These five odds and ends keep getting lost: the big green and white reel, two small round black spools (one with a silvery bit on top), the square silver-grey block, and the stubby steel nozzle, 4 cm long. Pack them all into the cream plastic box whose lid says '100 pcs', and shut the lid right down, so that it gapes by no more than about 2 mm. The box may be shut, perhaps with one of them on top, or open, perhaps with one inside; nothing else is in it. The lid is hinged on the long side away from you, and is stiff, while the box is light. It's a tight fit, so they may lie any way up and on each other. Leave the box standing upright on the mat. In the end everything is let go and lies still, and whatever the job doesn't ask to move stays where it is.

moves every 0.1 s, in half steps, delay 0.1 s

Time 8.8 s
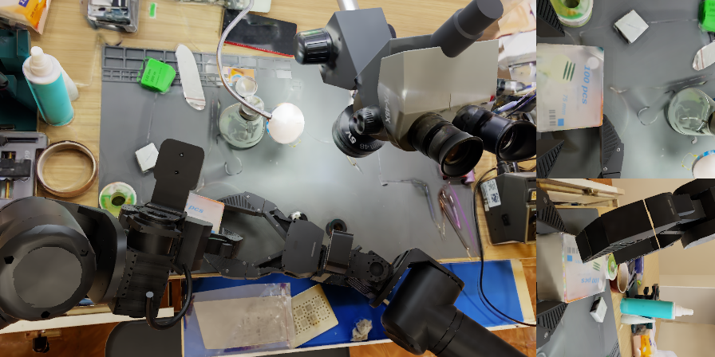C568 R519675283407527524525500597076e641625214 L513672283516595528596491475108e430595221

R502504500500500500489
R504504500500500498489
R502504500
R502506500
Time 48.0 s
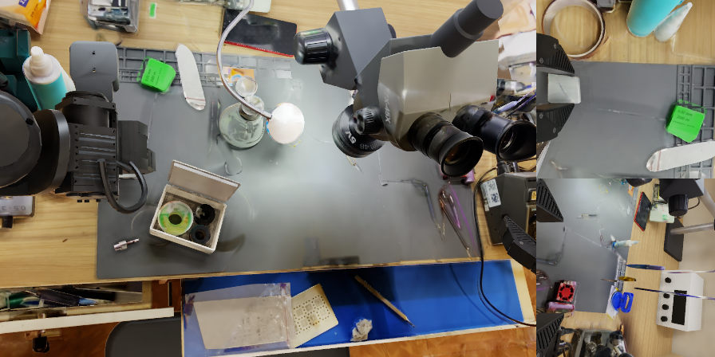C568 R633637291473559576594501533100e664556166 L488669301504599517600496503035e426572238

L548474433503546494500
L578484446500532496500
L597490465500516498500
L608496474500508498500e529546550
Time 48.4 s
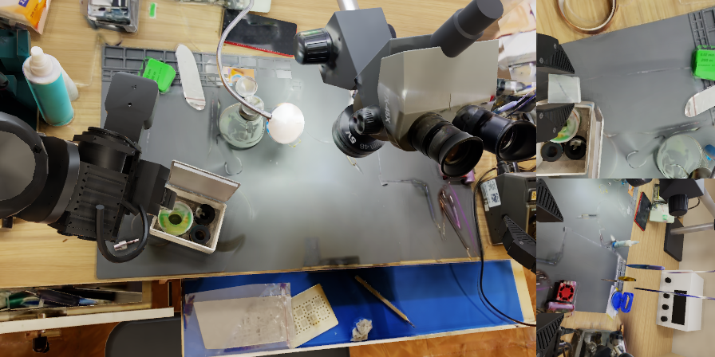C568 R633637291473559576594501533100e664556166 L499665291510598516597494479035e425571237

L601500477e533554548
L582500485
L558498488
L533498496
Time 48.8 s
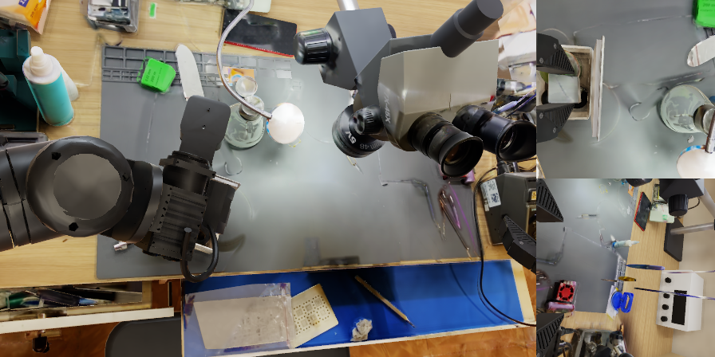C568 R633637291473559576594501533100e664556166 L516666287510598515597494476035e431579246

L525496495
L512498497
L506498499
hold
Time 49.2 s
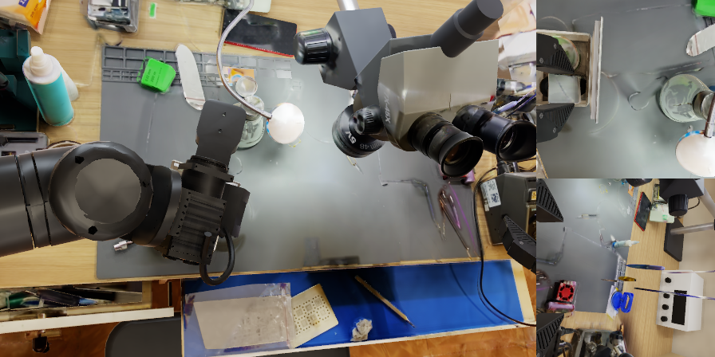C568 R633637291473559576594501533100e664556166 L520666286510598515597493476035e432581248

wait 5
L502506500
L502514500
L500518498
L498518500
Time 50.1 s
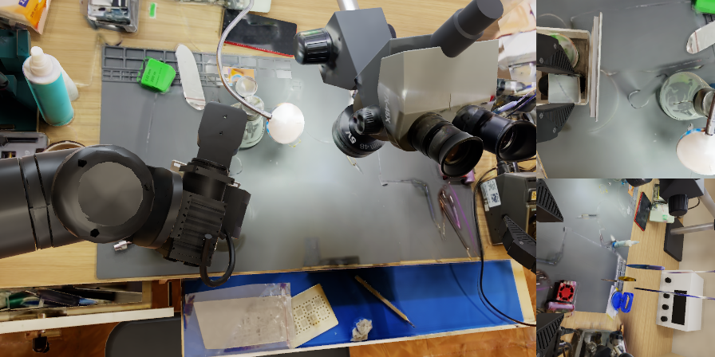C568 R633637291473559576594501533100e664556166 L520667286511598516597493476035e433581248

L504516502
L508516505
L504510502
L500504502
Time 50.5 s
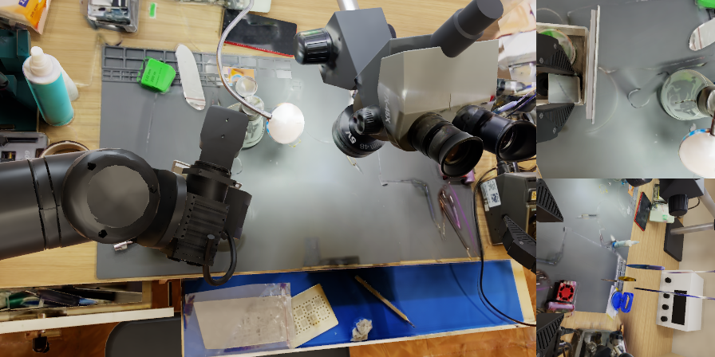C568 R633637291473559576594501533100e664556166 L521669286511598516597493476035e434582249

L498502502500498500514
L498502502500498500508
L498502500500500500506
hold
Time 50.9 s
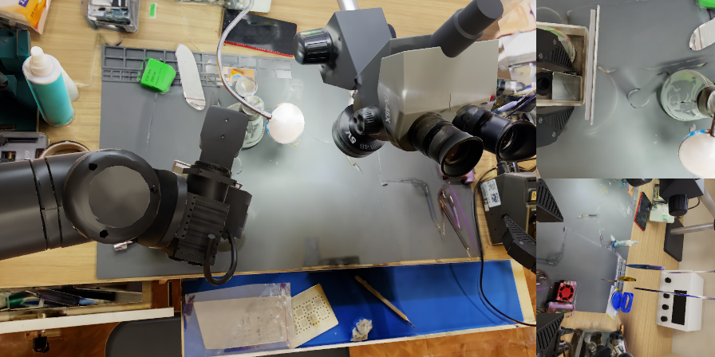C568 R633637291473559576594501533100e664556166 L522670287511598516597493476042e434583249

hold
hold
R474502497502502502500 L488490497500510500500
R448506494504502504500 L477478491502520500500
R404514491507496509500 L457482491506532501500
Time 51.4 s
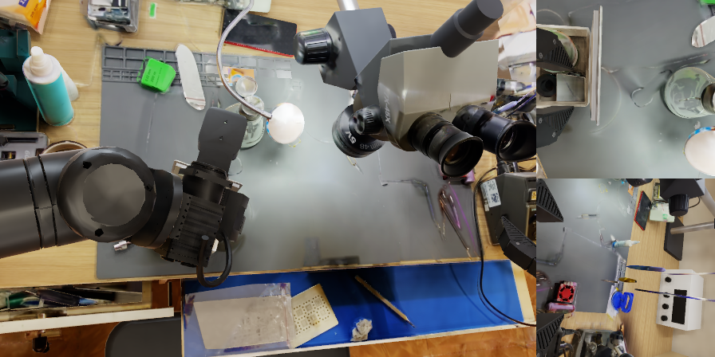C568 R631638290474558577595500532100e664558166 L520669285512598515596493471043e433581248

R378522490509492511500 L449490486508544499500
R358530488510482515500 L440496483508548501500
R356534488510472515500 L442494481506548501500
R365544485511464513500 L442494481506546501500
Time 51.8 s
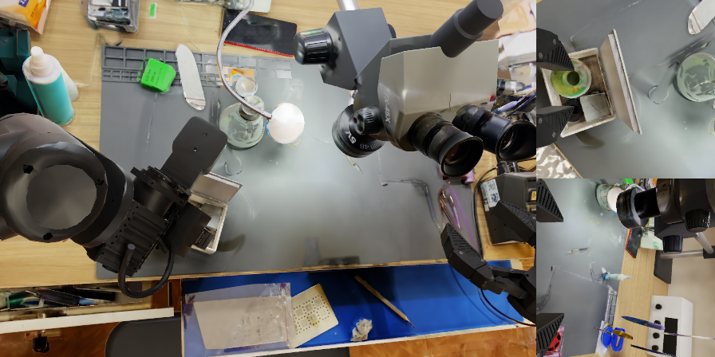C568 R608642289464551578592504540100e666568170 L509668282517597515582494443043e427575241

R367546487511458511500 L441494483508546501500
R369552487511456509500 L444496480508548501500
R368548489513456510500 L448500478506548499500
R368548489513456512500 L462504480504536498500
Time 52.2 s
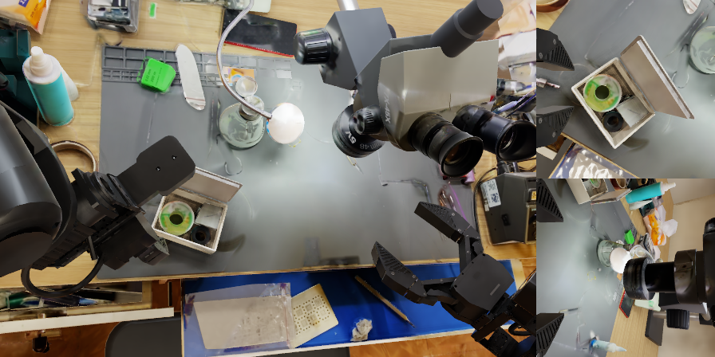C568 R581652285439541567576506565100e669585181 L497668279521597513557499418043e423570231

R368546491513456512500 L474508479502526500500
R372546496513456512500 L487506487500518500500
R372546496513458512500 L493506489500512498500
R386542497513462510500e428590552 L498502496500506498500
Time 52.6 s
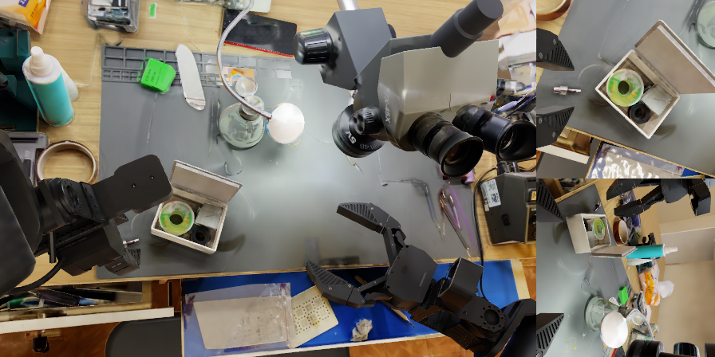C568 R555662282417531547551505586100e663604193 L491669276523597511542501409043e421568223

R396536498511466509500e428578550 L501502492
R425524502509476507500 L504500498
R447516504506484505500
R468512500504490502500
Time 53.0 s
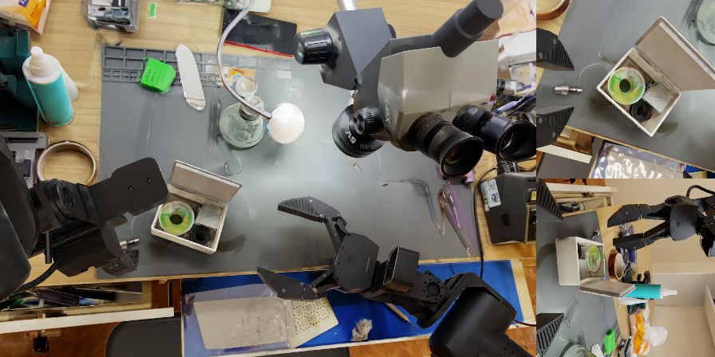C568 R537668280408524530531501595100e651618202 L491670276524597511541500409043e421568222

R480508502502494500500
R490504499
hold
hold
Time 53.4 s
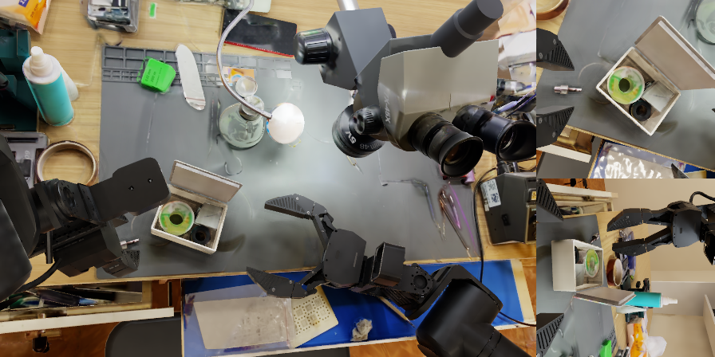C568 R533669280406523527528500596100e648620205 L491670276524597511540500409043e421568222

hold
hold
L500518498500502500486
L500536496500506500486
L500542496500504500489
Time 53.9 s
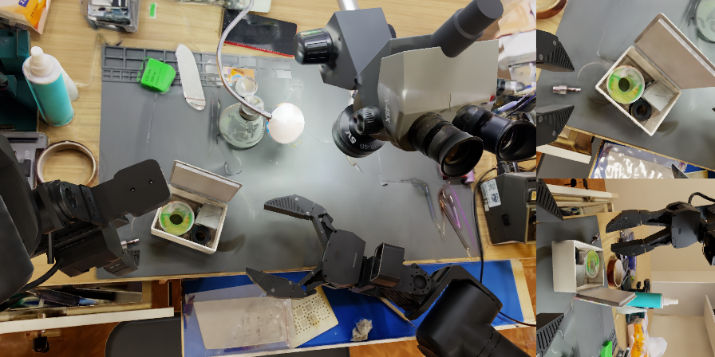C568 R533669280406523527527500596100e648620205 L491672276524596511539501408037e421568223

L500536496
L500524498
L498516500
L498508502500502500479
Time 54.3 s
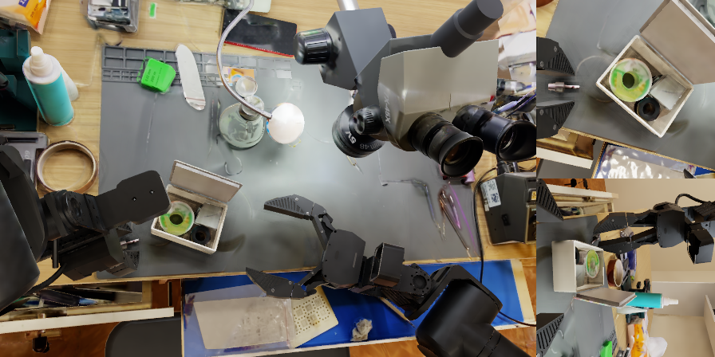C568 R533669280406523527527500596100e648620205 L491678275524597510538500408030e422570225

L498504502500502500479
L500502500500500500484
L500502502500500500495
L500500502
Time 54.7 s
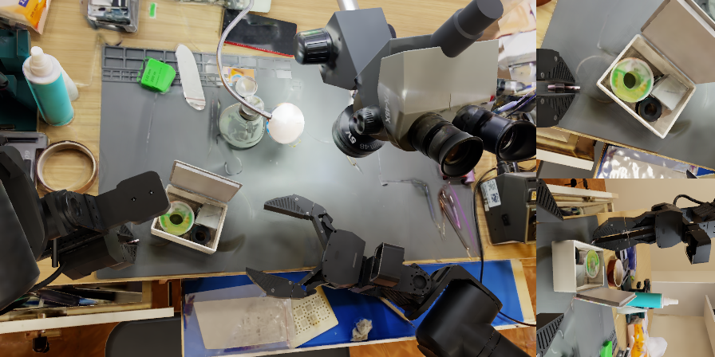C568 R533669280406523527527500596100e648620205 L491678275524597510537500407012e422570225

L500500500
hold
L502476500500500500505
L506450501
L545430511489508495500
L580426519479514492500
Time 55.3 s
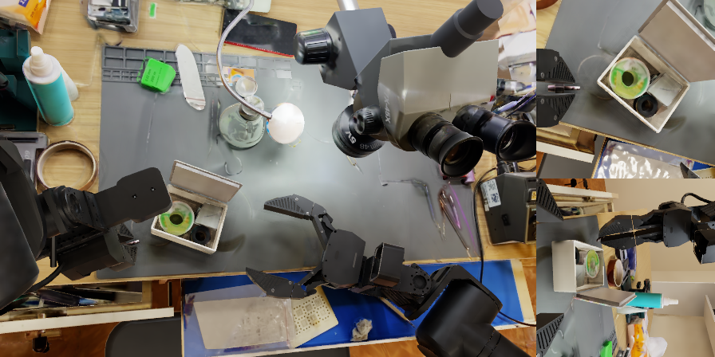C568 R533669280406523527527500596100e648620205 L493673274525597506537496407012e422570227

L601452533479516492500
L603484534479514492500
L580502521485510494500e549540586
L552504518490506497500e537534550
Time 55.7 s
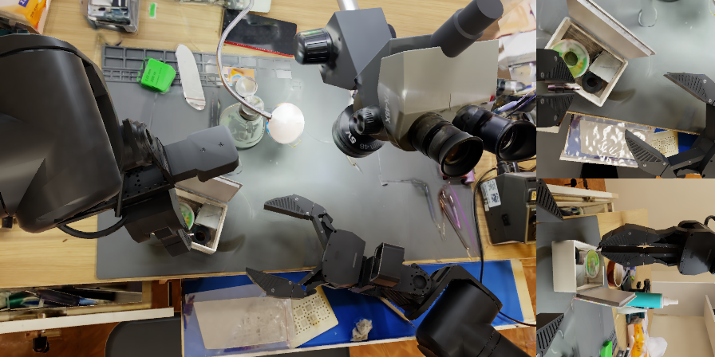C568 R533669280406523527527500596100e648620205 L512666277530595488526479406012e430573247

L533504508492504497500
L521502506
L508502503
hold
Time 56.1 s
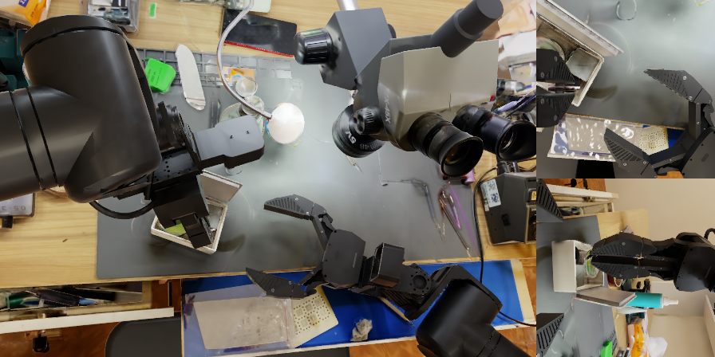C568 R533669280406523527527500596100e648620205 L518666279531593483523475406012e435577253

hold
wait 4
L500508500498502500500
L500516498
L502518496
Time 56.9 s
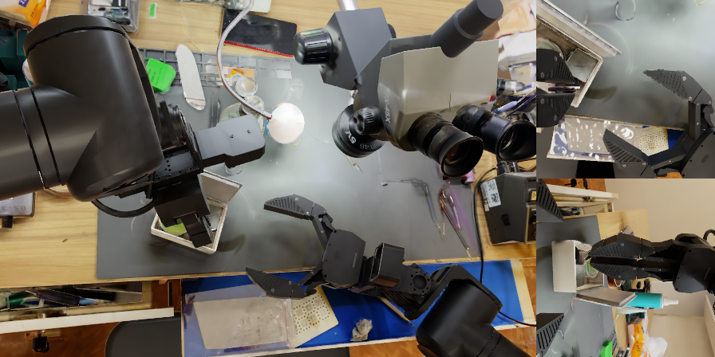C568 R533669280406523527527500596100e648620205 L518667279531593482523475406012e435578254

L502516496
L500510500
L500506500
L500502498
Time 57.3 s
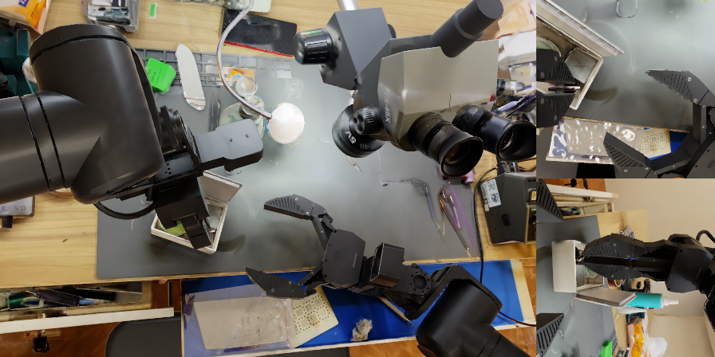C568 R533669280406523527527500596100e648620205 L518670279531593482523474406012e435579254

L500500498
L500500498500502498514
L502500498500502498506
hold
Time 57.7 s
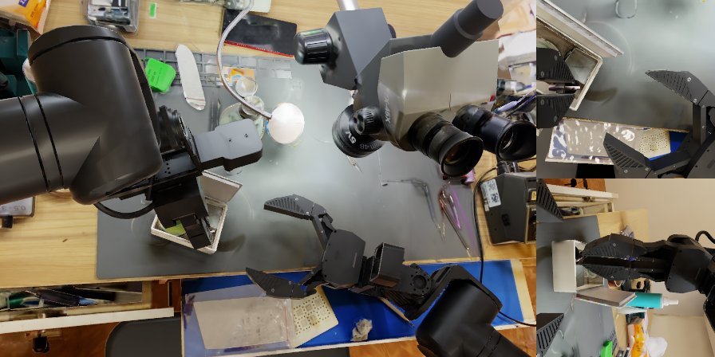C568 R533669280406523527527500596100e648620205 L518670279531593482522474406019e435579254

hold
hold
hold
hold
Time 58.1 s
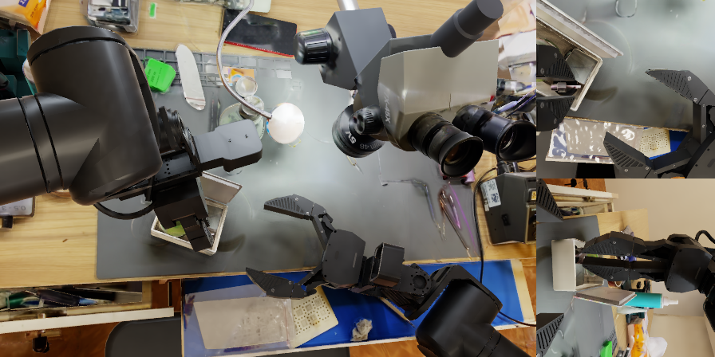C568 R533669280406523527527500596100e648620205 L519670279531593482522474406019e435578254

hold
R485510504 L498480504502494502500
R469520507 L497460506504488502500
R465522508500502502500 L498454522512474503482
R471518507 L495462528516462504482
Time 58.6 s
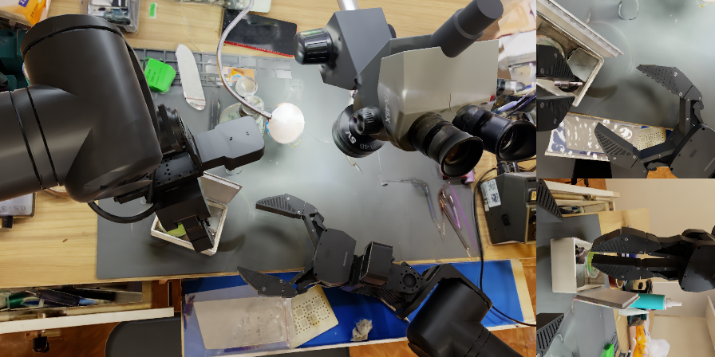C568 R529672281406523527528500596100e645622206 L518665279531594485529476407016e434578252

R481512504 L493466527516458504488
R487506505 L491466527516458504500
R494502503 L491466527516458504500
L491466527516458504500
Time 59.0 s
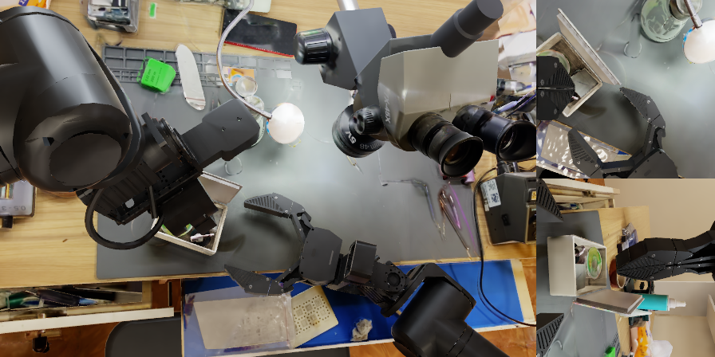C568 R526674282406523527528501596100e641624207 L517658284530595505556487418000e431577247

L491468525516458504500
L493468523514458504500
L494476513510466503500
L495482511510474503500
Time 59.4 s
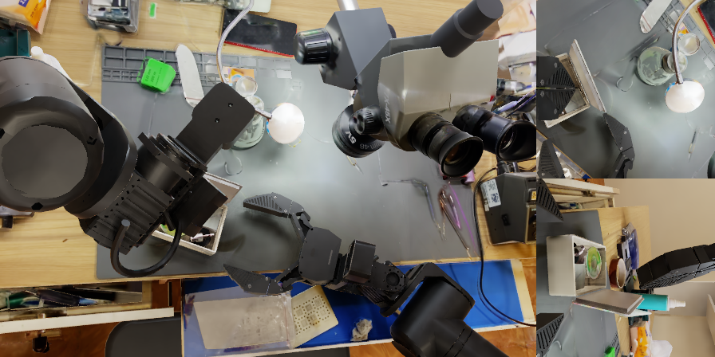C568 R526674282406522527528501596100e641624207 L516652290523595523578497438000e428576242

L497488506506484503500
L500492502502490500500
L500496502502494500500
hold
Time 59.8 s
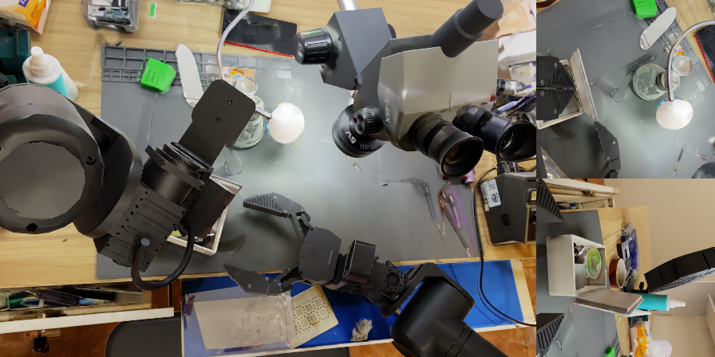C568 R526674282406522527528501596100e641624207 L515649291518594529585500447000e427575240

hold
hold
hold
R486506502500500500492 L504498521
R473512507500500500492 L510496539
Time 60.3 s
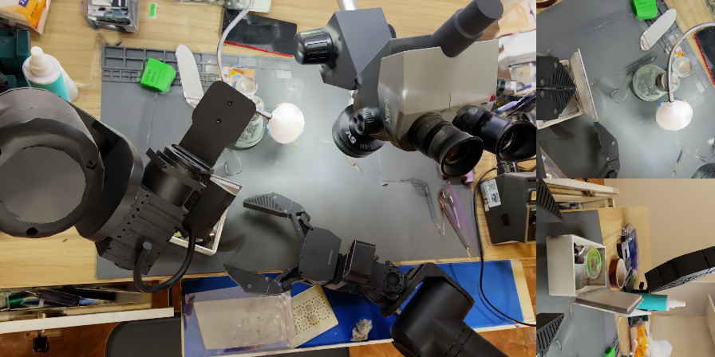C568 R525675282406523527528500596100e640624207 L515649291518594529585500447000e428576241

R465508510500500500485 L512494554
R466504512500500500489 L512494558
R479502508500500500473 L510504551
R494502503500500500477 L509512541
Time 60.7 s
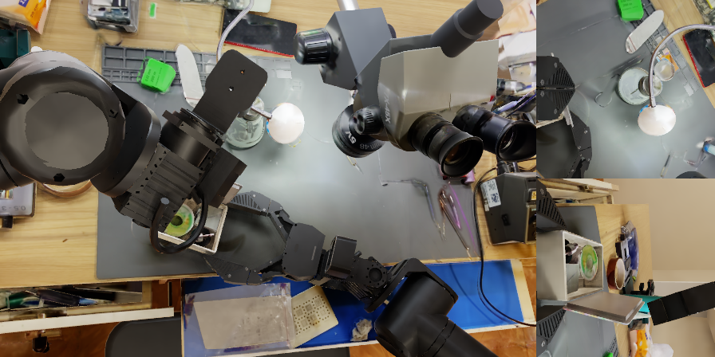C568 R519676284406522527528500596084e636626209 L518649300518594529585500447000e431577247

R500502500500500500483 L501524512
R502502500500500500489 L493530489
R502502500500500498489 L487528458
R502502500500500498489 L487518440e479510453
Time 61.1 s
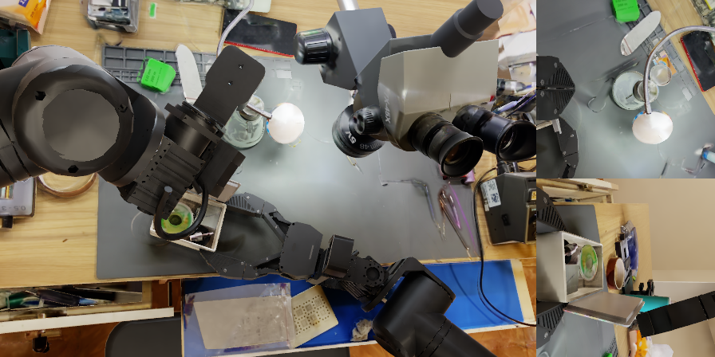C568 R519676284406522527528500596076e635627209 L518653302518594530585501448000e432579248

L486526430e478510449
L485532436
L488544446
L489554451
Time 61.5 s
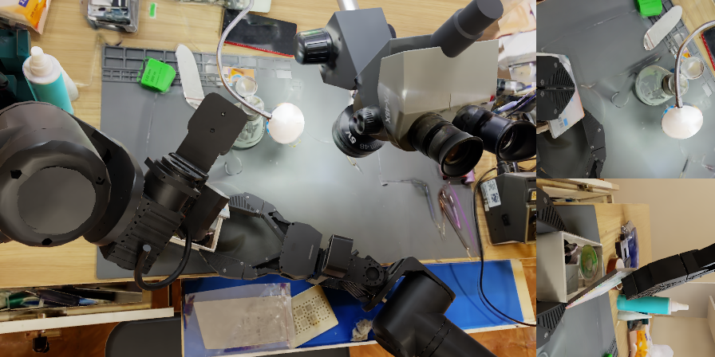C568 R519676284406522527528500596076e635627209 L515658291518593531585501448000e428580239

L494552461
Re507498509 L497544473
Re507498509 L500530486
L497524492
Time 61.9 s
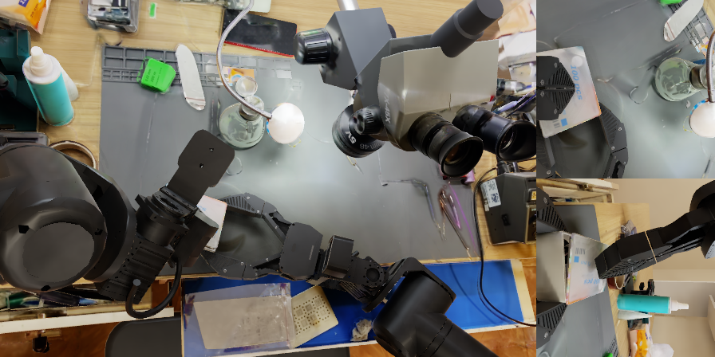C568 R519676284407522528528500596076e636627210 L514667285518594530585501447000e427581235

L498512496
L498506498
L496506498
L496506498
L496506498
L498506498
L498506498
L496506498
R500498500500500500525 L496486498
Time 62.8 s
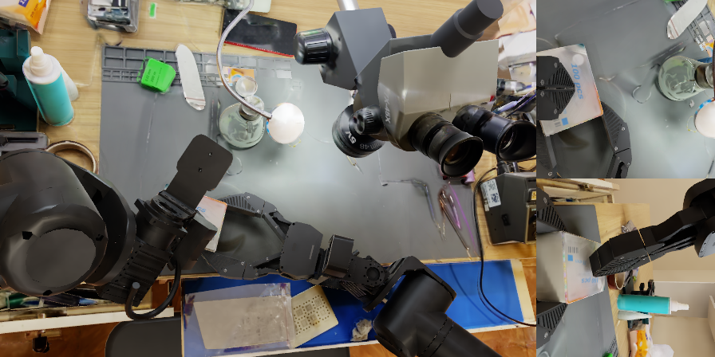C568 R519676284407523527528500596076e636626210 L514668285518594530585500447000e427581234

R500498500500500500525 L496466498
R519488494500500502521 L492442503
R537478490500500502510 L485432508
R546466503 L469438511
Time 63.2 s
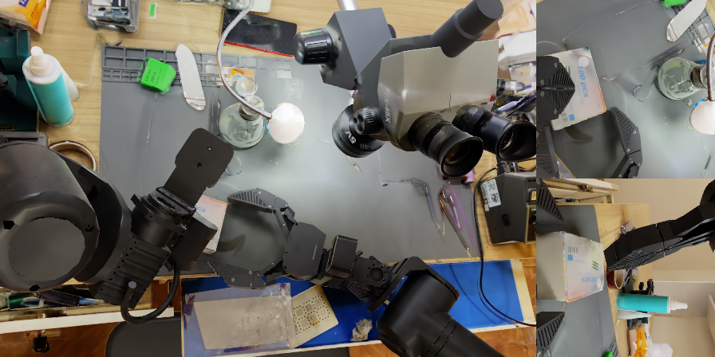C568 R521675283407522528528500596099e638626210 L512661284518594528585499448000e425578233

R544452521 L456448511
R531454528 L461462508
R522464523 L471474509
R511478513 L483484504
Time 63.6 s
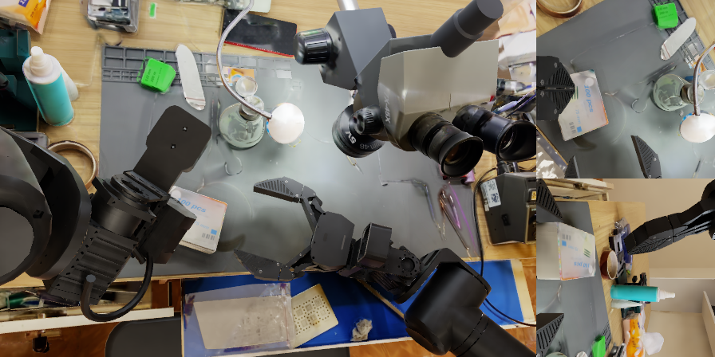C568 R529667287407522528528500596100e645623210 L505652285518594529585500448000e422571228

R509484511 L487488505
R504492504 L496494502
R502494502 L498496502
hold
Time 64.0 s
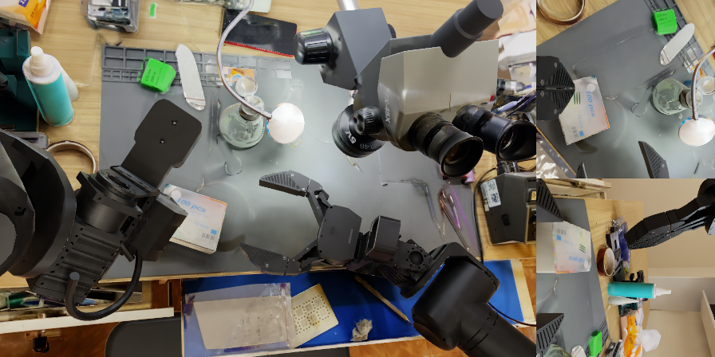C568 R530665289407522528528500596100e647622210 L503651285518594529585500448000e422569226

hold
hold
hold
hold
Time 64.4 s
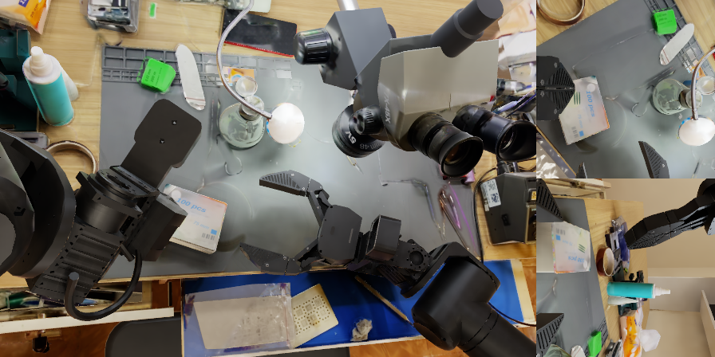C568 R530665289406522528528500596100e647622210 L503651285518594529585500447000e422569226

hold
hold
hold
hold
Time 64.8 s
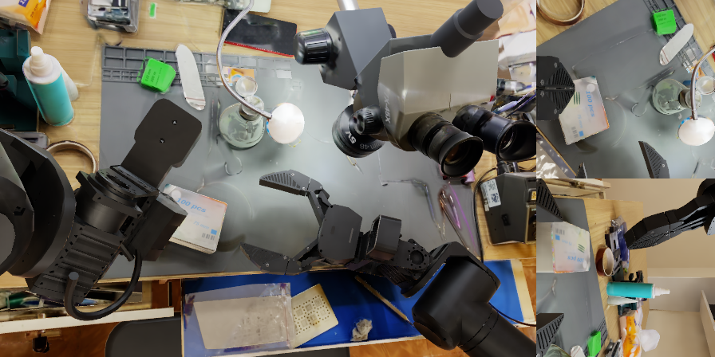C568 R530664289406522527528500596100e647622210 L503650285518594529585500447000e422569226

hold
hold
hold
hold
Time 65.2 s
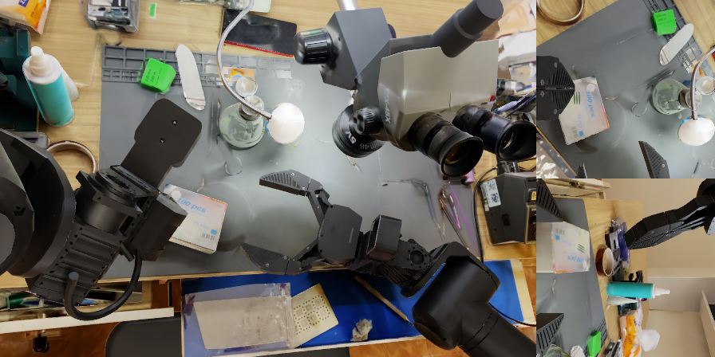C568 R530664289406522527528500596100e647622210 L503650285518594529585500447000e422569226

done
